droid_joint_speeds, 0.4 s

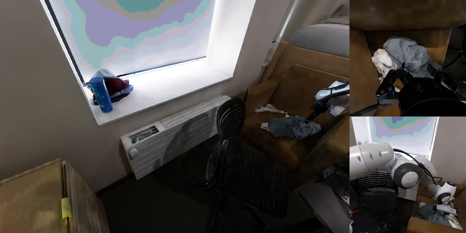R joints -28 76 0 -63 0 140 -50, 641 -335 -174, 0 0 -100, -34 94 0, 76. Camera 25 890 570, 74 -15 -66, -18 -98 2

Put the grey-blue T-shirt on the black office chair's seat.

[0.00, 0.19, 0.01, 0.23, 0.00, -0.05, 0.00, 0.14]
